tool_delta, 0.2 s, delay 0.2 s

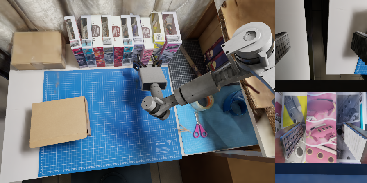R 123 685 380, -8 47 88, -100 0 -10, 60. L -489 617 84, 1 100 -1, 99 -1 13, 81. Camera 775, 12 95 29, 99 -13 0

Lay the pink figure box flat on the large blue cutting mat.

R500499499500500500489
